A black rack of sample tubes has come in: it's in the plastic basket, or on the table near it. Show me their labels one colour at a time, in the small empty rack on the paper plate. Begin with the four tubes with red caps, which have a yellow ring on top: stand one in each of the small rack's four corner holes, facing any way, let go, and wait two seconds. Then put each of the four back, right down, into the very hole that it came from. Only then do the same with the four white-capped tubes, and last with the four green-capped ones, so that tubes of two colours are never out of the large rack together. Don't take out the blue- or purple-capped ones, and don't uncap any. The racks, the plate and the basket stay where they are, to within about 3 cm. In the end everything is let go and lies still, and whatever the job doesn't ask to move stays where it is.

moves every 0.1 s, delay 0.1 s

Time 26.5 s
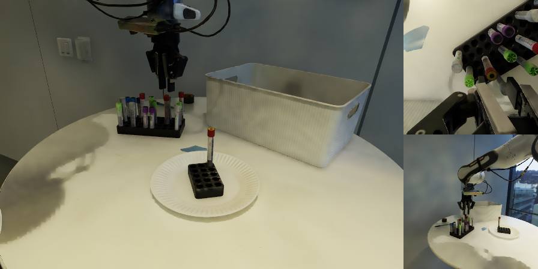C526 R473552436500600500424500565031e430465325

hold
hold
hold
R501499499
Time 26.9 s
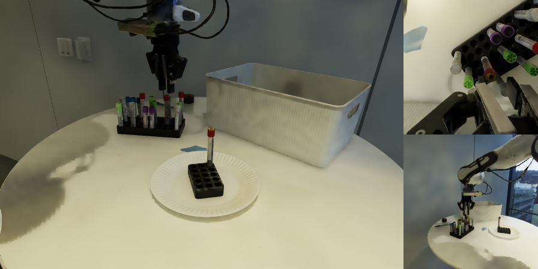C526 R473553436500600500425500566031e430465326

R501499498
R501499499
R501499499
R501499498
R501499499
R501499499
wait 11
R499504497
R499509495
R499515495
R499519496
R500519497
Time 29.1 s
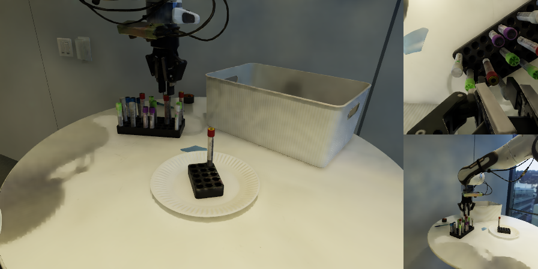C526 R473556435500600499425501566031e430465325

R500518498
R501512500
R501507501
R501503502
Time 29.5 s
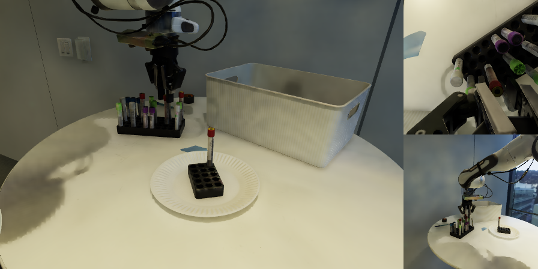C526 R473560434500600499425501566031e430465325

R502502502
R502501502
R501502501
R501502501500500500470
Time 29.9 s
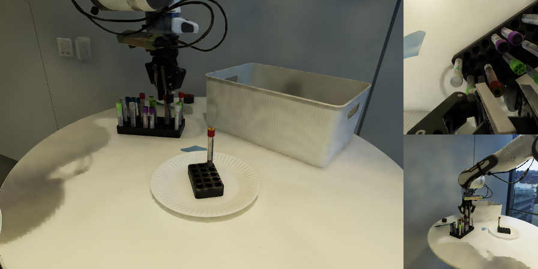C526 R473560434500600500425501566031e430465325

R501502501500500500470
R501501501500500500473
R501501501500500500483
R501501501500500500485
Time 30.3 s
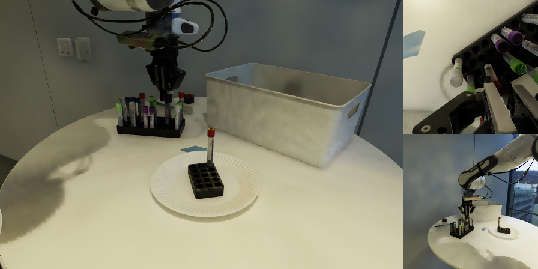C526 R473560434500600500425500566016e430465325

R501501501500500500485
R501501501500500500485
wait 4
R500496500499500501490
R500492499
R500487499
R500483499
R499477499
R498472498
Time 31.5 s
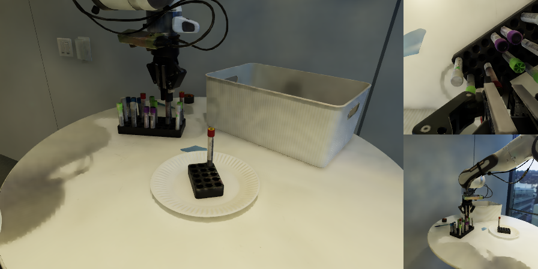C526 R474558435501600500425500566016e430465325

R498464496
R498457494
R501445485498500501490
R503436477
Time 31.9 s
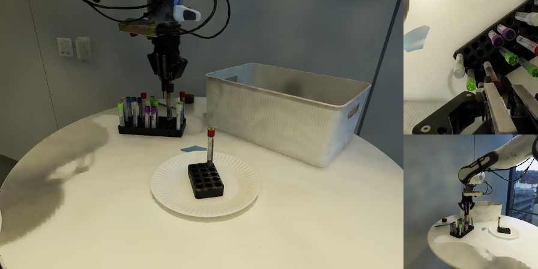C526 R474552435501600500425500566016e430465324

R510435462
R515438450498500501490
R517452444
R517465443498500502490
